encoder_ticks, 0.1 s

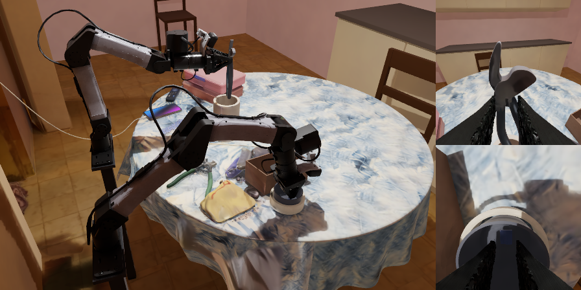R joints 2 144 130 -62 0 0, 546 -213 42, 24 1 -97, 3 -100 -1, 27. L joints -2 84 57 24 0 3, 481 210 319, 100 -4 -5, -5 -100 -6, 28. Camera 103 -906 770, 24 79 -57, 96 -29 0
2068,3690,3529,1348,2045,2043,27,2025,3005,2698,2323,2046,2086,28

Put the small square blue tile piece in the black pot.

2068,3693,3556,1308,2045,2043,27,2027,3034,2622,2435,2047,2086,0
